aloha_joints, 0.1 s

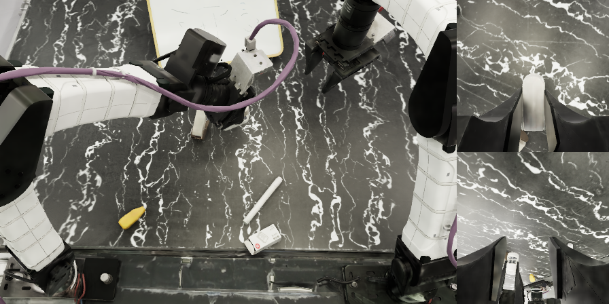R joints 14 123 112 -77 -1 67, 389 -176 110, 3 2 -100, -80 -59 -3, 50. L joints -39 102 61 -4 17 15, 322 -7 74, 35 -66 -67, -88 -47 1, 22. Camera -108 7 707, 47 0 -88, 2 -100 1
[-0.681, 1.775, 1.073, -0.075, 0.300, 0.262, 0.24, 0.236, 2.142, 1.949, -1.347, -0.016, 1.177, 0.56]

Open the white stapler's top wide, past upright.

[-0.740, 1.910, 1.237, -0.034, 0.179, 0.152, 0.18, 0.236, 2.142, 1.949, -1.347, -0.016, 1.177, 0.56]
